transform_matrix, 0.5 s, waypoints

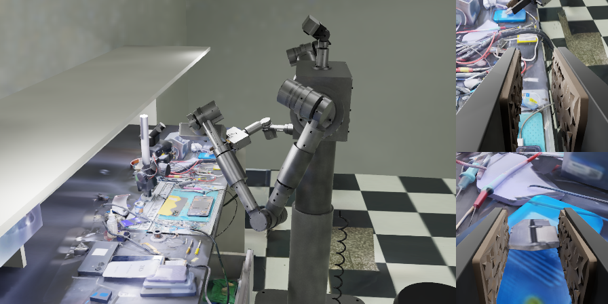R 407 -433 36, 77 53 -35, 57 -82 0, 26. L 343 52 260, -1 -88 -47, -100 1 0, 15. Camera 36 1767 843, 13 -93 -34, -99 -14 0
right matrix: 0.286 0.571 0.769 0.407 0.202 -0.821 0.534 -0.433 0.937 0.002 -0.350 0.036; gripper: 0.026
left matrix: -0.004 -1.000 -0.007 0.343 -0.470 0.008 -0.883 0.052 0.883 0.000 -0.470 0.260; gripper: 0.015

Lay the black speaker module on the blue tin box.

right matrix: 0.286 0.567 0.773 0.407 0.199 -0.824 0.531 -0.433 0.937 0.002 -0.348 0.032; gripper: 0.020
left matrix: -0.004 -1.000 -0.008 0.344 -0.469 0.009 -0.883 0.052 0.883 0.001 -0.469 0.260
